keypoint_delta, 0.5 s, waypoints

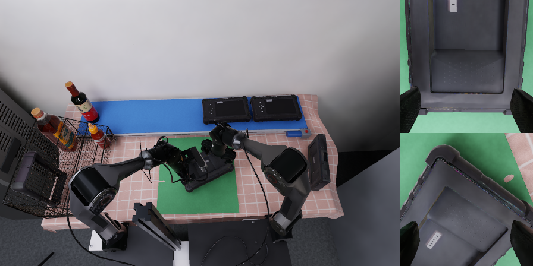R 55 892 421, -2 100 6, 89 5 -46, 83. L -74 891 355, 20 98 9, 45 -1 -89, 83. Camera 965, -2 86 51, 100 2 0

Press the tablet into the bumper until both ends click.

R487497498525503521511495483 L503499500498502497494500505
